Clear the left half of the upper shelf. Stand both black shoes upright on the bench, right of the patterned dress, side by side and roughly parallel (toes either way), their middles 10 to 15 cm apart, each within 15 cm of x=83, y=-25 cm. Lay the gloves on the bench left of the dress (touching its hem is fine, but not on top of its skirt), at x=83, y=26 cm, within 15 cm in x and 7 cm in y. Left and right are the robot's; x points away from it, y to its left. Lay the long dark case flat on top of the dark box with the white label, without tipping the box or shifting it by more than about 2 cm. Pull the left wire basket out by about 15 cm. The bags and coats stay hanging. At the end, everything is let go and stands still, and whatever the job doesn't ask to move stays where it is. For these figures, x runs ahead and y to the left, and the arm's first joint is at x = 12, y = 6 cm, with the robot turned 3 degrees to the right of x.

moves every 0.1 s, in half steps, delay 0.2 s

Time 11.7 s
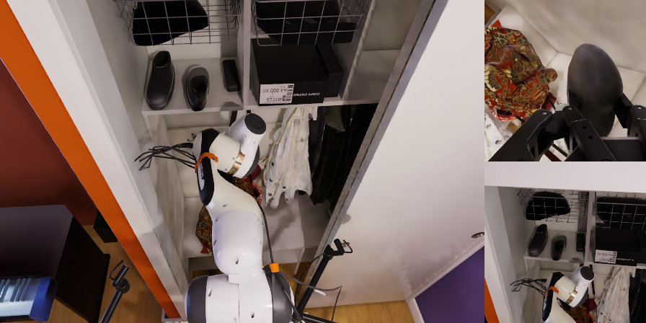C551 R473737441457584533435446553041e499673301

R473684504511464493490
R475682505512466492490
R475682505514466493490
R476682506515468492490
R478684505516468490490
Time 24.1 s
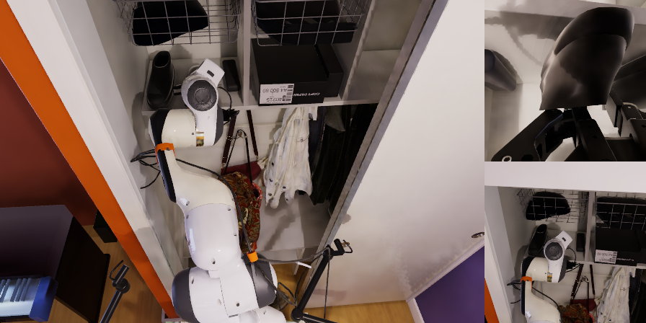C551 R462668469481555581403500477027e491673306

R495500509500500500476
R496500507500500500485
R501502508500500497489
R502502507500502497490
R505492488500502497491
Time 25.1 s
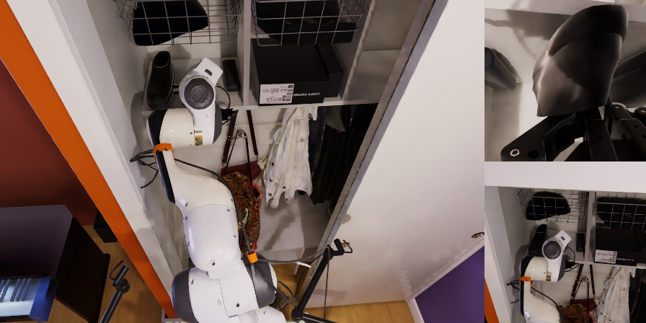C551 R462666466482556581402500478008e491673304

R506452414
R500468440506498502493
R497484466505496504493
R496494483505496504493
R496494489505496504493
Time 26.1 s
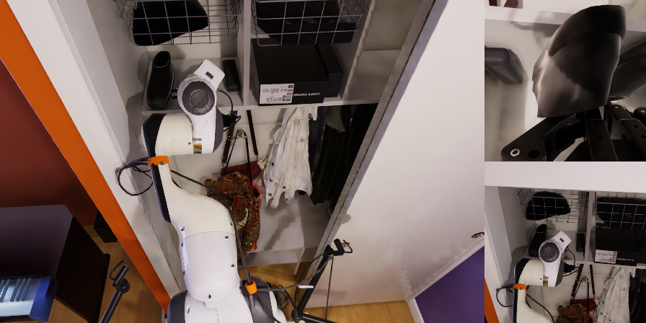C551 R463660453482557581402500479008e490674294

hold
R499502504
hold
hold
hold
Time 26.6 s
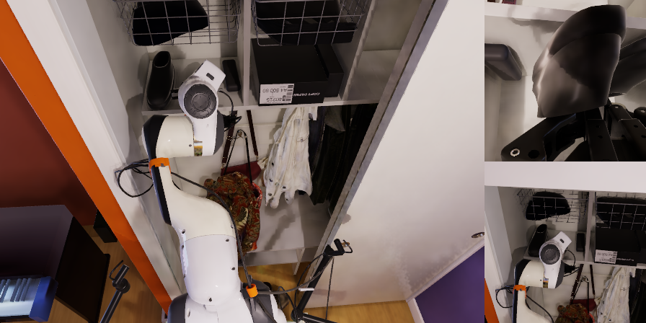C551 R463659452481555581402500478007e490675292

hold
R521498453498508499493
R544498404496516499493
R565500356493524499493
R579504321490532500493
R583508306490536500493
R588516306490538500493
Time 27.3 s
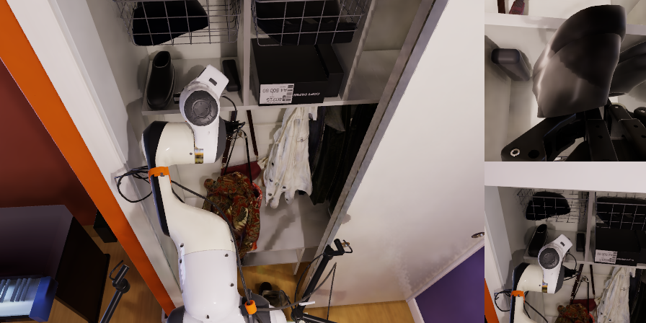C551 R468657443485555582402500482007e489677284

R596546328486538498493
R602576348481538497493
R599622408478532498493
R591656459474526500493
R584678499472520500493
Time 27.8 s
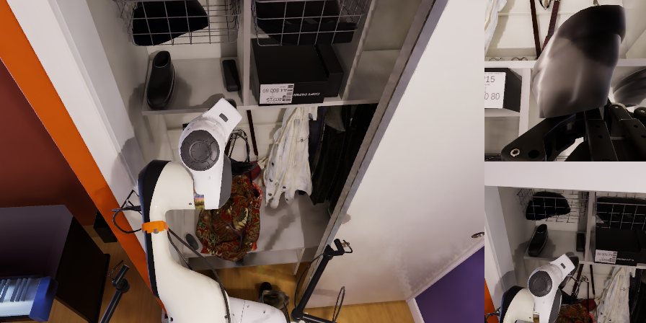C551 R480660412497560580400499497007e485689262

R580686520470518499493
R578680528473514498493
R577672530477512496493
R575668531477510496493
R574666530477510496493
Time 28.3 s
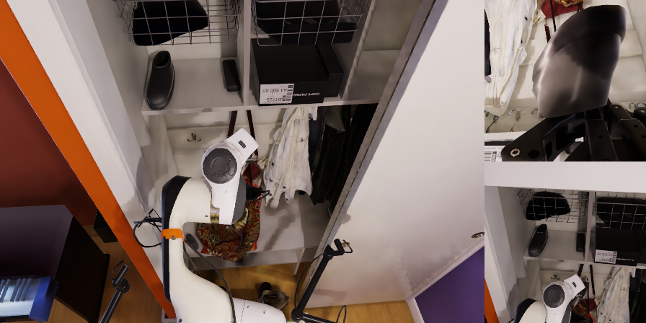C551 R492692411501573568400497505007e485693257

R572666529478510495493
R571666530478508495493
R569668529481508495493
R568670528482508493493
R566670527484508494493
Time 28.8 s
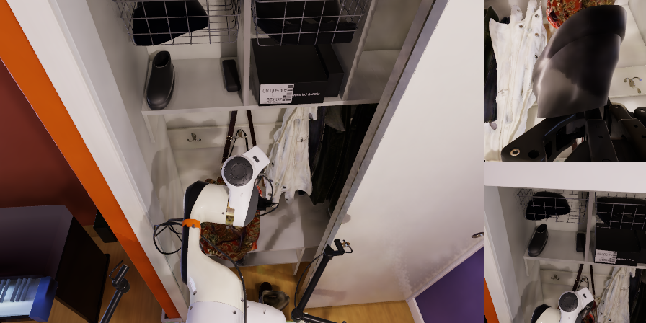C551 R503727418502582557400497508007e486688263

R565672525487508494493
R562672525488508495493
R559672523491506495493
R556674523491506495493
R553674523494506495493
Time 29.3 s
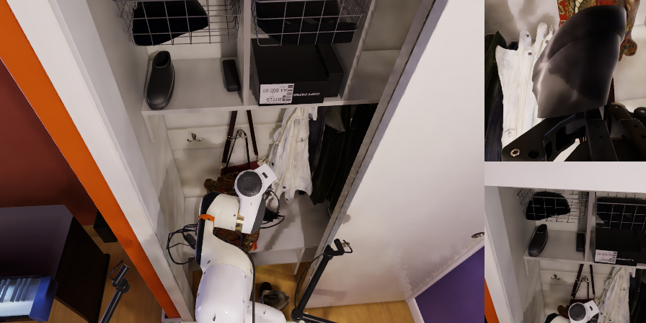C551 R511756422505585552401498512007e488681275

R549678525495506496493
R546680526498506496493
R544684526500506497493
R539688525501506498493
R535690527500506500493
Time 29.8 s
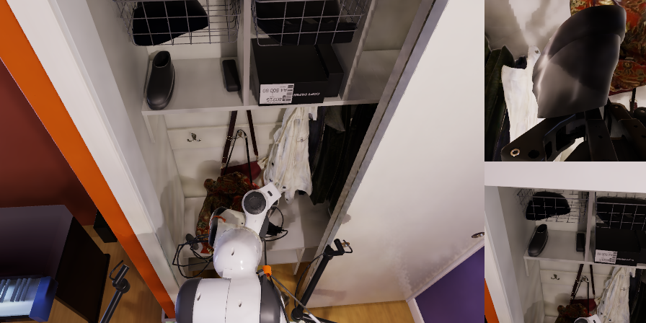C551 R519787425509585551401500516007e495674300

R531694528501506498493
R530696533503508500493
R528696539504508501493
R525700542505506504493
R527704543505506504493
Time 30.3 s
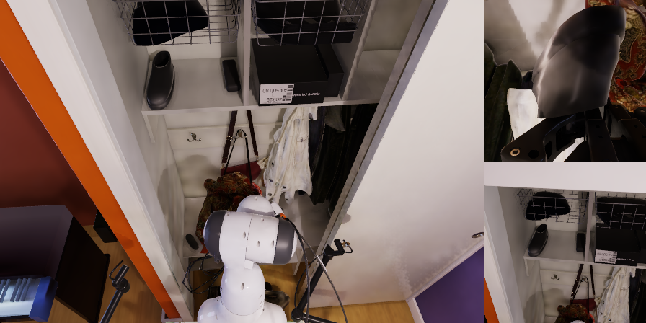C551 R527818426513584553402503520007e505680340

R529704540506508505493e533700691
R529704540509508505493
R535700542511506506493
R542698543512506505493
R564684551513506506493
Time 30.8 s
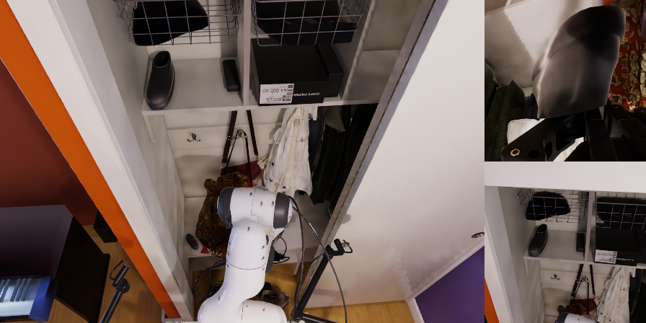C551 R532852430517582554403504524007e511708375

R583672556516506506493
R610644568519504505493
R629622576522502502493
R633608581523496504493
R627602585523492504493e621652452
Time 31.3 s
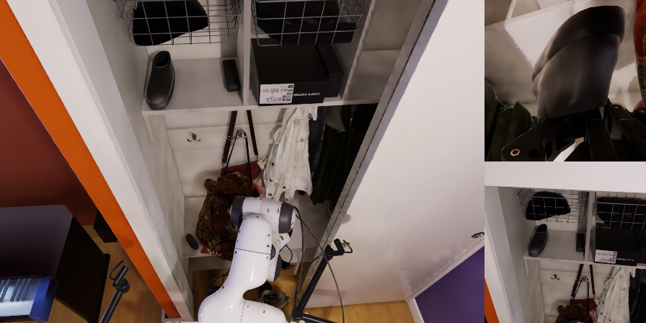C551 R549883438520578559404504527007e522744386

R600604580520486504493e611650441
R576608574516482506493
R547604565512482505493
R528600557510484503493
R509588539507490504493
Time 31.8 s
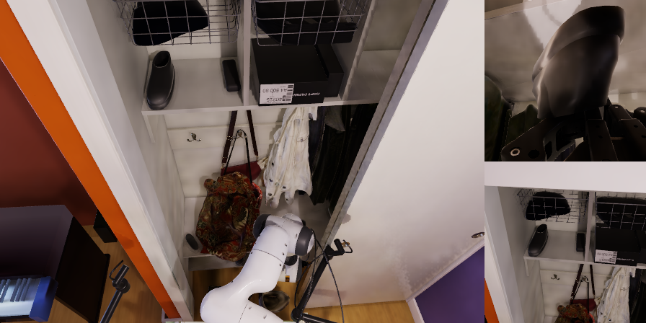C551 R568898448516573567402502521007e538765380

R498578522506494505493e526598446
R491554514505498507493e522568458
R494534511503498505493
R500518510
R500512510
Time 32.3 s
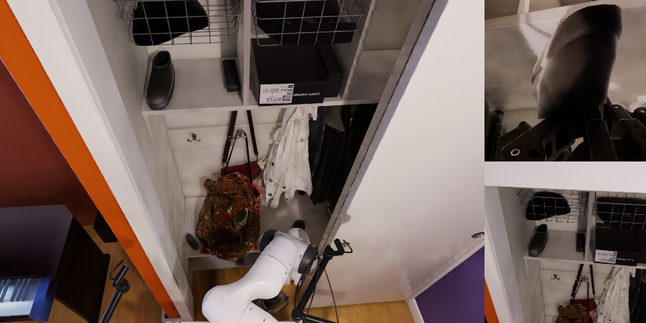C551 R570911451512570570401501515007e543781373

R498512509
R495512506
R496510502
R496510499
R496508499
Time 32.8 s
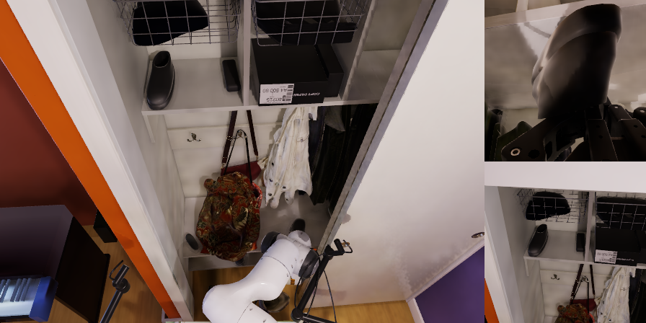C551 R570912453511570571401501515007e544783371

R496506499
R496504499
R496502499
hold
hold
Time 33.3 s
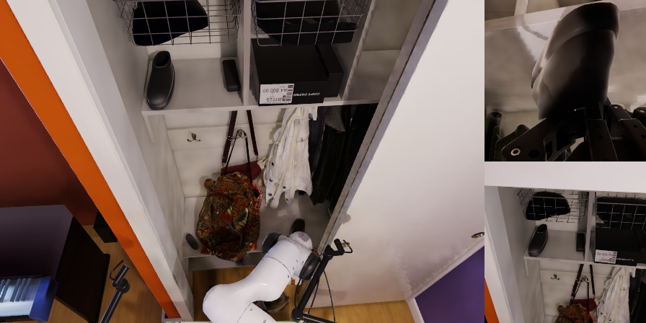C551 R570913452510570571401500514006e545784370

hold
hold
R497498500500500500521
R497496500500500500521
R497494500500500500520
R500494500500500500511
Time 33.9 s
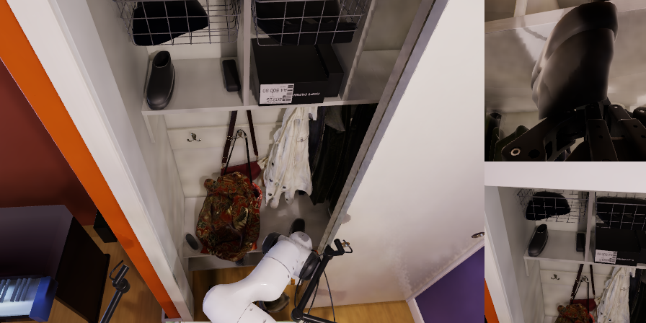C551 R570913452510570570401500514011e545784370

R501468493500506500500e512458510
R502440486497512500500e515424520
R486416476494514501500
R467398465490514500500
R420396452484508500500
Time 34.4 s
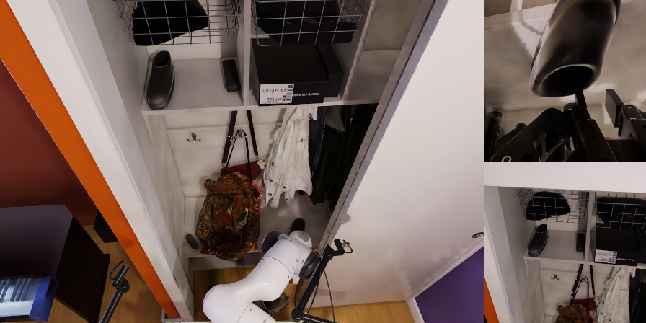C551 R569909454512570571402499518027e544779373

R378398440479502501500
R346400432476500501500
R335400426474498500500
R345388423473498498500e411330538
R361374423474498497500e412322521
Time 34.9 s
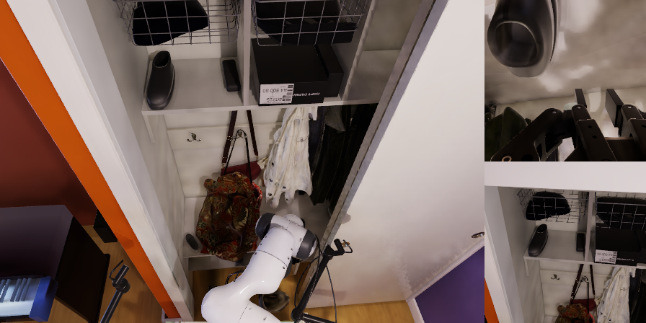C551 R552896451512574567402497521027e538761381

R391348431477496496500
R416330435477496496500
R448314441480496496500
R468306445480494496500
R481300445481494495500
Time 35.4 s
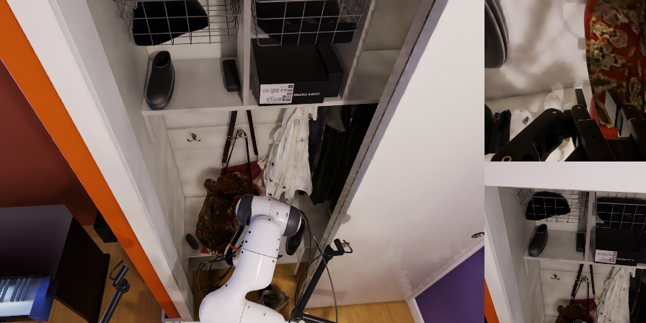C551 R524872447509580560402497518027e521731383

R488298446481494495500
R486298444484494494500
R482298446484494494500
R481302448485494496500
R481302448485494496500
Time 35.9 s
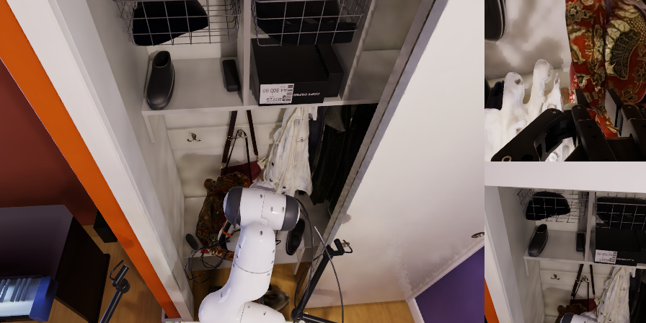C551 R518838446506583555401498514027e513698364

R480304449490496497500
R478306451491496498500
R474310450493494499500
R474314450496494499500
R476318451498496499500
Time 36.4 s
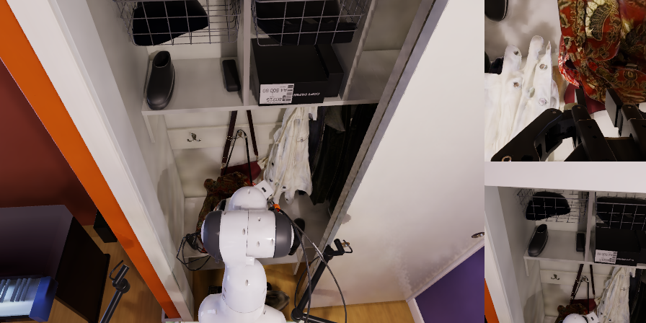C551 R512802445504586551400499509027e502677332

R472322456502494501500
R462324461503494503500
R459324468505492504500
R456326471508492506500
R456328474509490508500
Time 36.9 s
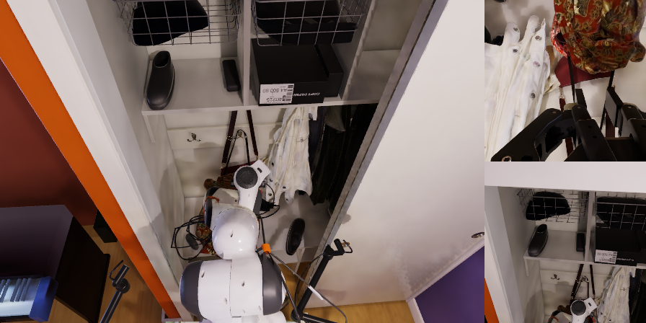C551 R507772442503585552400501504027e495673304

R455330476511490509500e508524400
R451332478514488509500
R450332479515486510500
R448334481516484508500
R446336481519484508500
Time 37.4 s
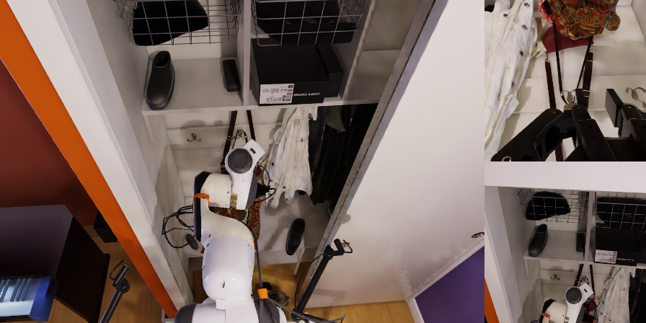C551 R497734439498580560400499497027e493677283

R443336484521482509500
R442338483521482509500
R442338486521480509500
R442338486521480509500
R442338488521480509500
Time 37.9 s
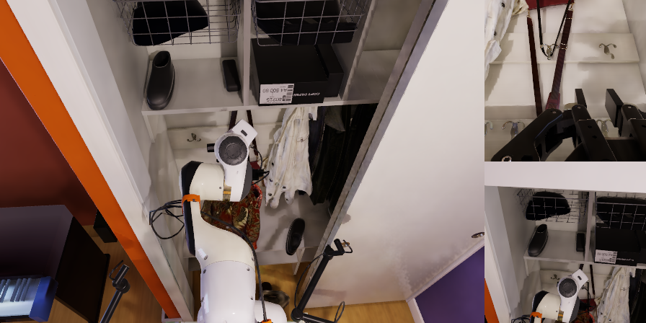C551 R488705437491571570401498490027e495680275

R436342502521480509500
R432344516522478511500
R421366554523480514500
R410386589524482518500
R406426635523486519500
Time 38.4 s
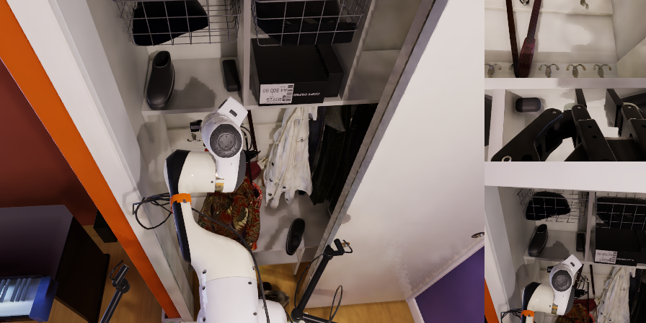C551 R476673435481557580402496480027e498680274

R403458667523490522500
R406486685521494522500
R411498691519496524500
R413500690518498525500
R415498687518500528500
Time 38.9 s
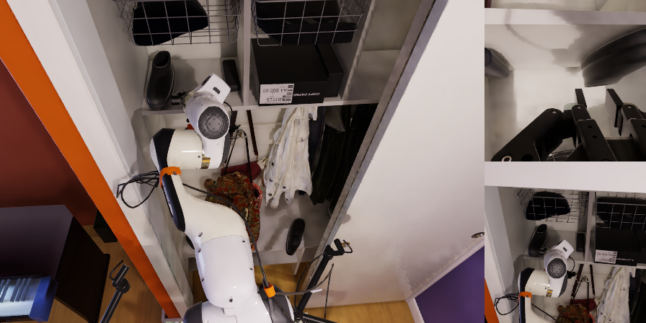C551 R458662459471541586404490472027e497674295

R439494636513500521500
R466490588508500515500
R490486546505500509500
R502480520505502507500
R504482508503502505500
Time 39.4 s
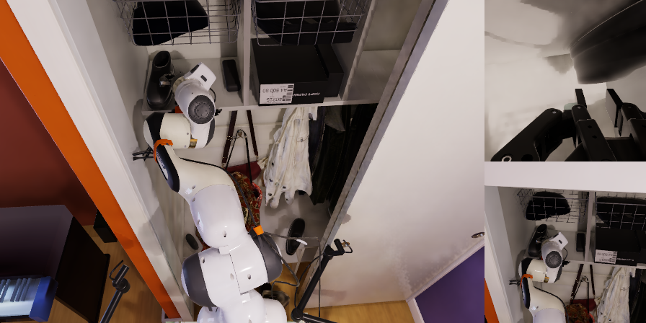C551 R447664481466533588406483471027e495673316

R503490505
R503498505
R503502505
R503504505
R502504504
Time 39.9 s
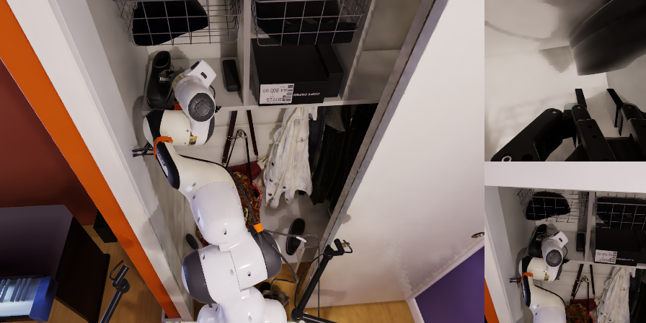C551 R447662482466530589406481471027e495673318

R502502504
hold
hold
hold
hold
